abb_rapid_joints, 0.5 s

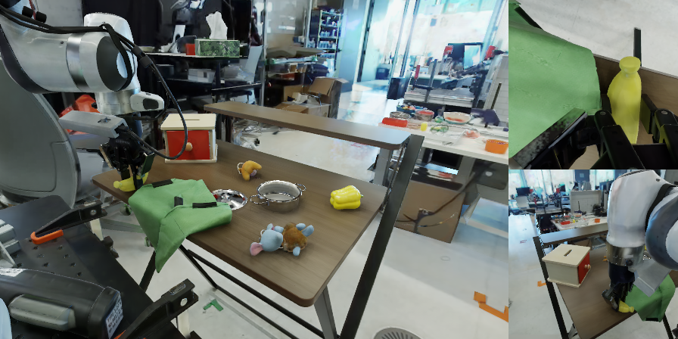R joints 17 37 12 -124 -23 159 23, 467 288 19, 0 0 -100, -41 91 0, 32. Camera 236 -346 325, 65 65 -40, 71 -70 3
MoveAbsJ [16.5,37.1,12.3,-123.5,-22.7,158.9,23.4], vmax, fine, tool0;
g_MoveTo 32.2;

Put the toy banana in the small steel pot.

MoveAbsJ [16.3,35.8,12.8,-124.0,-22.4,158.2,23.2], vmax, fine, tool0;
g_MoveTo 0.1;
